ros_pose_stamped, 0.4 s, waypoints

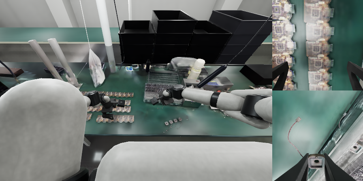R 531 -139 79, 18 -2 -98, 91 37 16, 22. L 443 219 85, 0 -21 -98, -100 2 0, 89. Base. Camera 66 61 694, 69 0 -72, 0 -100 0
right_pose: {position: {x: 0.5305, y: -0.1393, z: 0.0794}, orientation: {x: 0.557, y: 0.825, z: 0.043, w: 0.080}}
right_gripper: {position: 0.0220}
left_pose: {position: {x: 0.4429, y: 0.2187, z: 0.0849}, orientation: {x: 0.698, y: -0.709, z: 0.074, w: 0.074}}
left_gripper: {position: 0.0892}
base: {forward: 0.0000, left: 0.0000, turn_left: 0.000}

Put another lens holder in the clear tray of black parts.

right_pose: {position: {x: 0.5758, y: -0.1480, z: 0.0799}, orientation: {x: 0.575, y: 0.809, z: 0.057, w: 0.107}}
right_gripper: {position: 0.0117}
left_pose: {position: {x: 0.4430, y: 0.2188, z: 0.0849}, orientation: {x: 0.697, y: -0.709, z: 0.073, w: 0.073}}
base: {forward: -0.0002, left: 0.0000, turn_left: 0.000}
